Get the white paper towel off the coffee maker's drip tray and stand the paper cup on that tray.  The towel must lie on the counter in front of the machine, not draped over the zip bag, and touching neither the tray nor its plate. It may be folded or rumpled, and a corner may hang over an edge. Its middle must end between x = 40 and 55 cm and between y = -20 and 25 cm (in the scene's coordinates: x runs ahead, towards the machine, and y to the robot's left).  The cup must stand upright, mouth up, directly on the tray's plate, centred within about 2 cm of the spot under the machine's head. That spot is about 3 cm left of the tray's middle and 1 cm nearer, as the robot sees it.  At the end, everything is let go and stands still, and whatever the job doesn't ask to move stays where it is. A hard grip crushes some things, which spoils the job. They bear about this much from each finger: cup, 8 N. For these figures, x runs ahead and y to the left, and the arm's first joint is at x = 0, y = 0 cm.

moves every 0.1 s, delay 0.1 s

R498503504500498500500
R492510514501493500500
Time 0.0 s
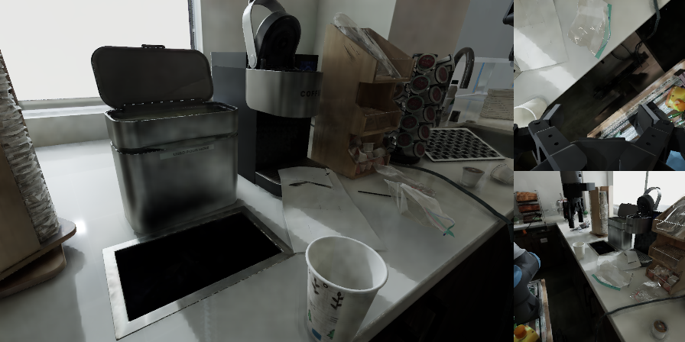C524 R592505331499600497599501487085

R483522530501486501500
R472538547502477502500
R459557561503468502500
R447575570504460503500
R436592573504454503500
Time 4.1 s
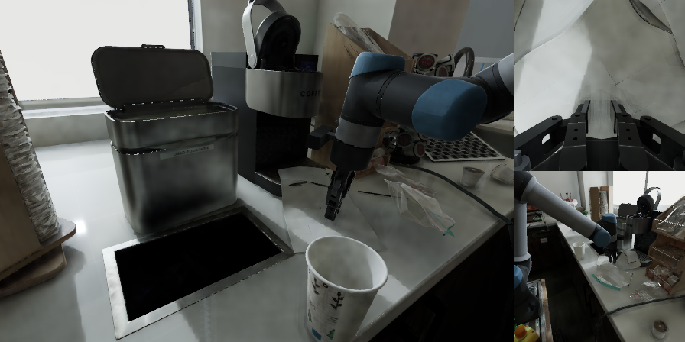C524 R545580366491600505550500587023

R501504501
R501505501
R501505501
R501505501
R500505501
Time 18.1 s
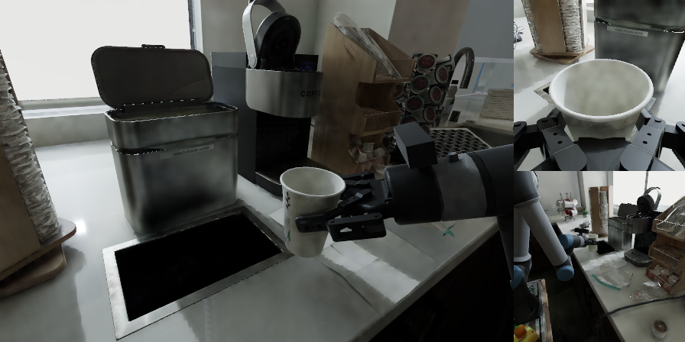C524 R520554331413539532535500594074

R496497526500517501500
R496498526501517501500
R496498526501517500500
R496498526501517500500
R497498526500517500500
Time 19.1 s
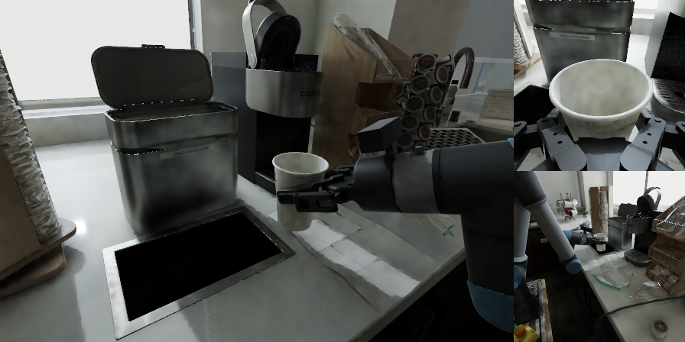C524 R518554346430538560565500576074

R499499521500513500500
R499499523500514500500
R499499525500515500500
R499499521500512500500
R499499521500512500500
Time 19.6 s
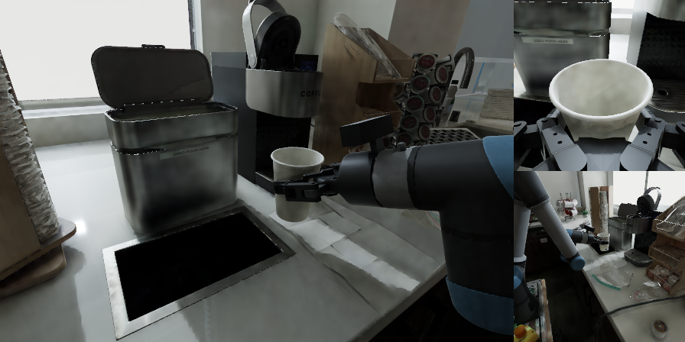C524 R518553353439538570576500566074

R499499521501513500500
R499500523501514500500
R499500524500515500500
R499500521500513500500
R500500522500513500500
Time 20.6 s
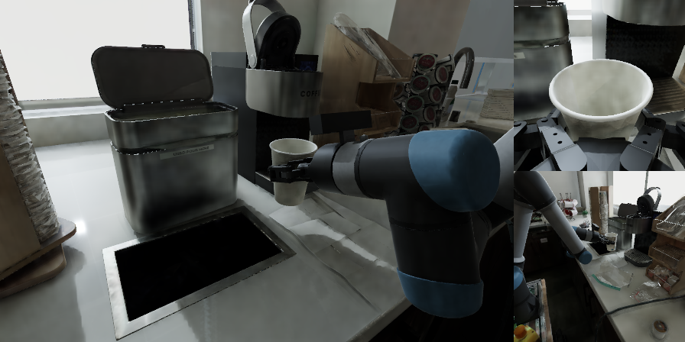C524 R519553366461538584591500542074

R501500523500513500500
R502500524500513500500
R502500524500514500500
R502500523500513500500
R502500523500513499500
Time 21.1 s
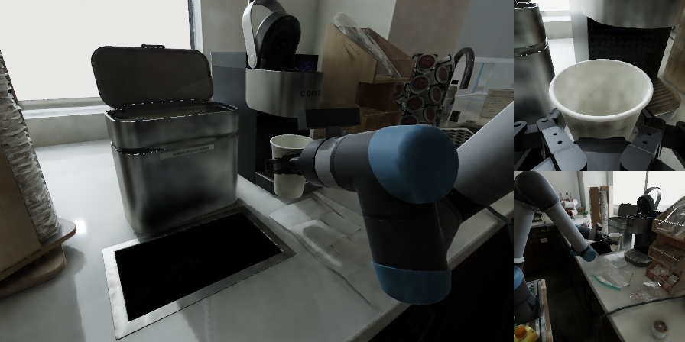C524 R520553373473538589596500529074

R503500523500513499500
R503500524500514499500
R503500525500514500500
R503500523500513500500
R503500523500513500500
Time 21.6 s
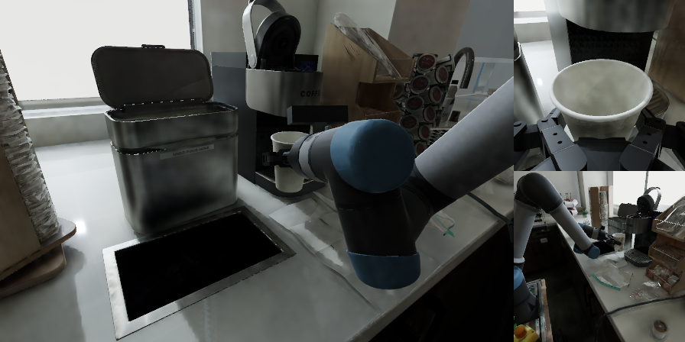C524 R521554380486538591599500515074

R504500523500513500500
R504500524500514500500
R505500524500514500500
R504500523500513500500
R505500523500513500500
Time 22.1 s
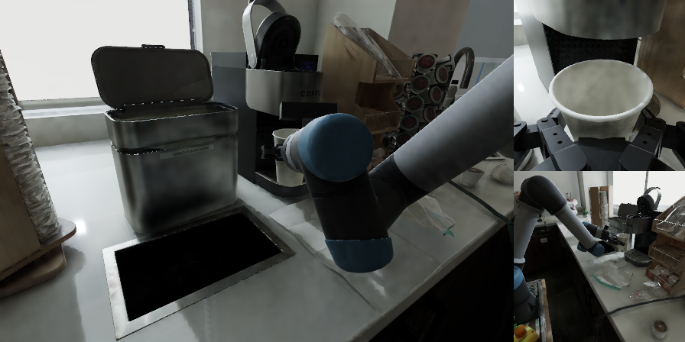C524 R523554387499538592600500501074

R505500523500514500500
R506500524500514500500
R506500524500514500500
R506500521500512500500
R506500520500511499500
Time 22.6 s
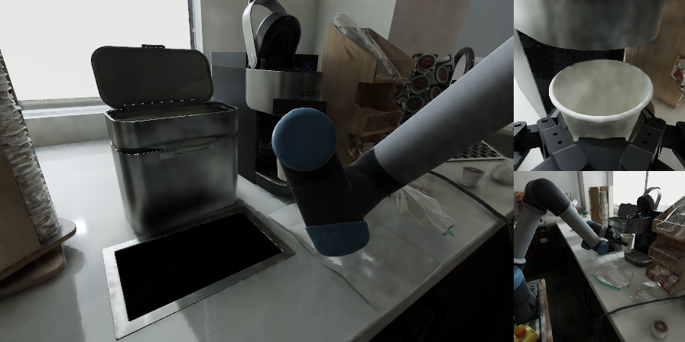C524 R524554393512538592599500487074

R506500519500510499500
R506500518500509499500
R505500517500508500500
R505500516500507500500
R505500515500506500500
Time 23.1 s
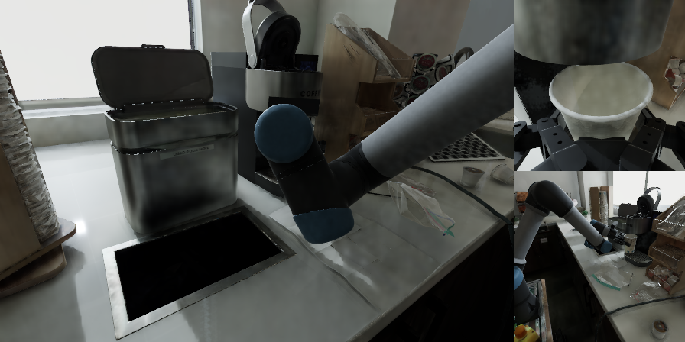C524 R526554398521538590597499478074

R505501514500505500500
R504501513500504500500
R504502511500503500500
R503503508
R502504506
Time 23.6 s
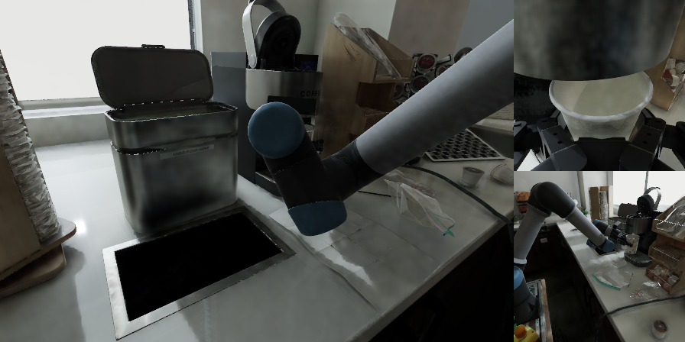C524 R527554401525538589596499474074

R501505504
R501506503
R501506503
R501505502
R501504502
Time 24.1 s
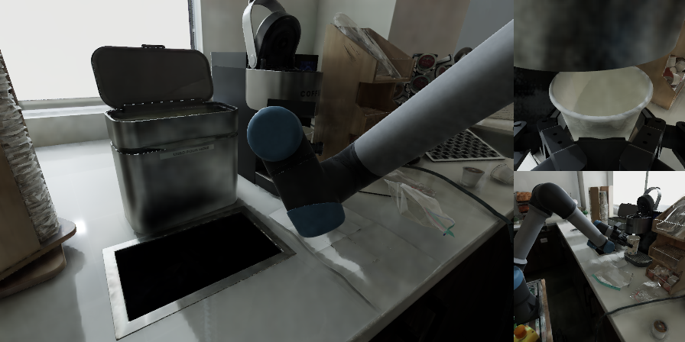C524 R527556402525538589596499473074

R501503502
R501503502
R501503502
R501504502
R501504502
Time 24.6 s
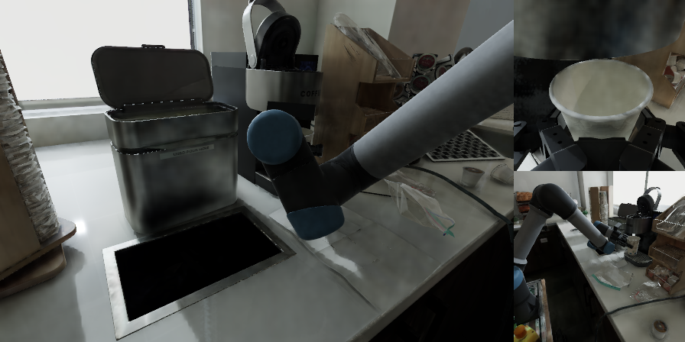C524 R527557402525538589596499473074

R501504502
R501504502
R501504502
R501504502
R501504502
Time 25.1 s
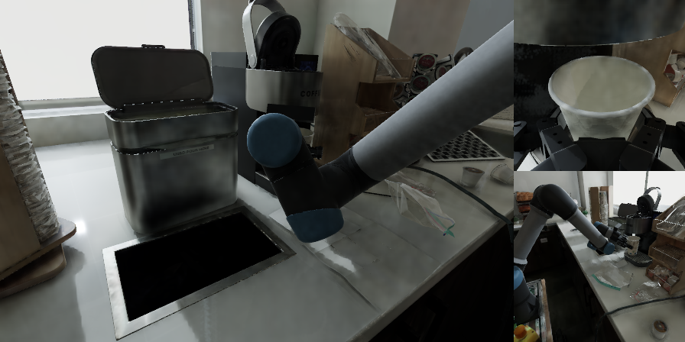C524 R527558402525538589596499473074

R501503502
R501502502
R501501502
R501501502
R501500502
hold
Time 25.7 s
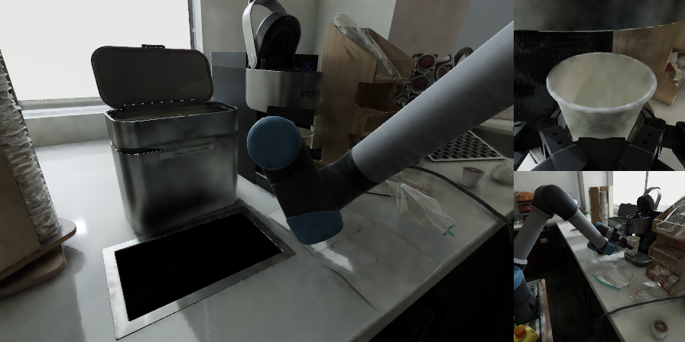C524 R527559402525538589596499473074

hold
hold
hold
hold
R499500500500500500511
R499500500500500500511
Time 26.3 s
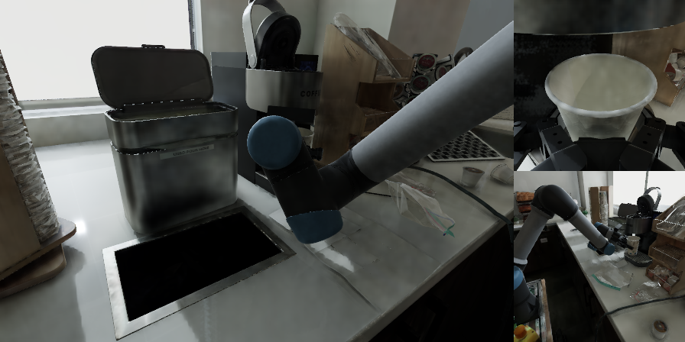C524 R527559402525538589596499473074

R499500500500500500511
R500501499500500500511
hold
hold
hold
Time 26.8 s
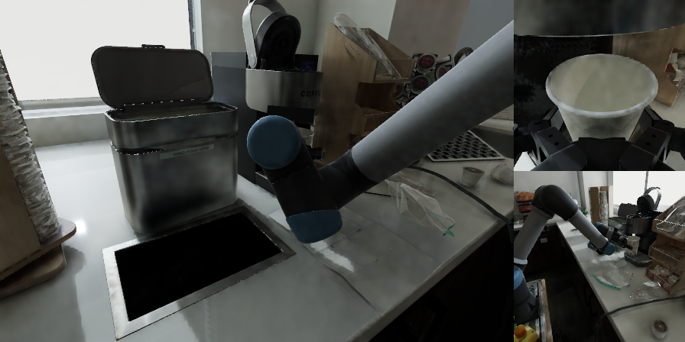C524 R527559402525538589596499473084

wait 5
R497493490
R494486481
R489470463
R485457449
R483447440
R483442436
R487453451
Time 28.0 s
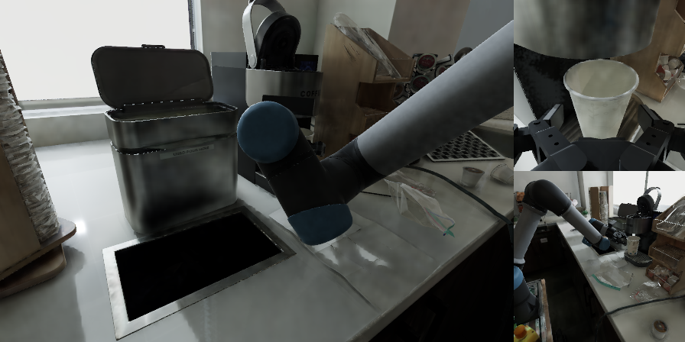C524 R523550389525538589596499473084

R492466466
R496479481
R498488490
R499493496
R500495498
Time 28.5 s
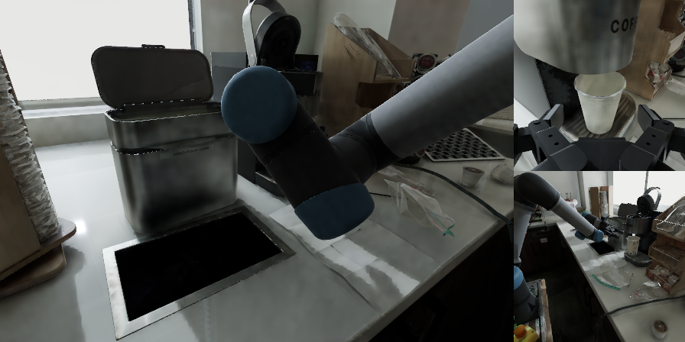C524 R521542381525538589596499473084

R500496499
R500497500
hold
hold
hold
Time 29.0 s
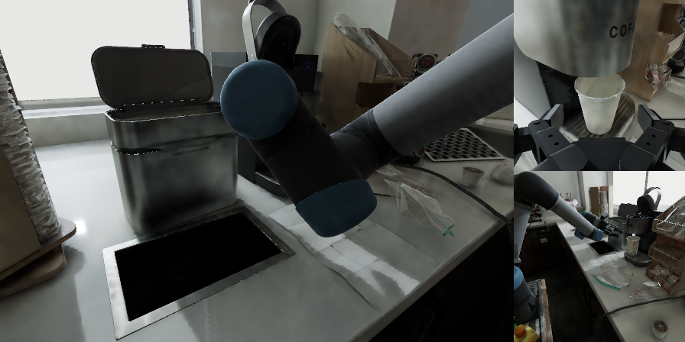C524 R521541380525538589596499473084

hold
hold
hold
hold
hold
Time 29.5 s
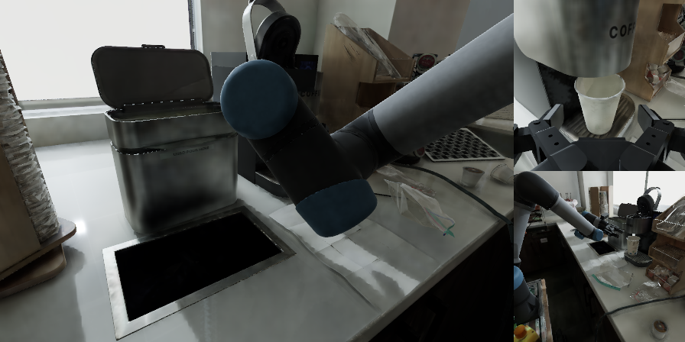C524 R521541380525538589596500473084

hold
hold
hold
hold
hold
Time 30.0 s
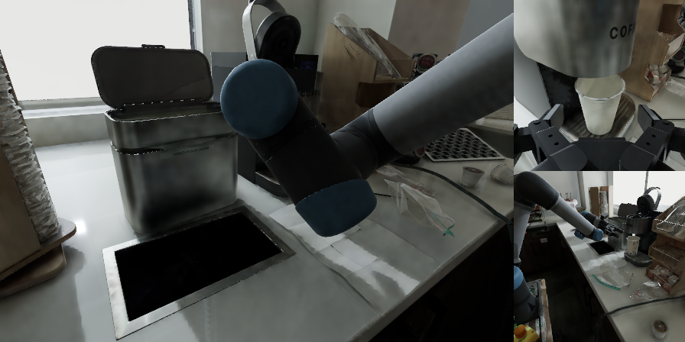C524 R521541380525538589596500473084

done
